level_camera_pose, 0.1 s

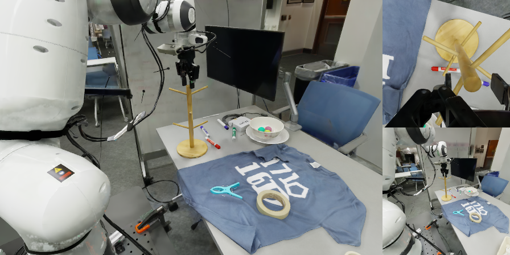R -28 285 874, 0 100 -1, -60 1 80, 55. Camera 637, -3 50 87, 100 5 0
R493571468500600499440501580055

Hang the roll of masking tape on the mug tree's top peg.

R498559462504600497446505584055
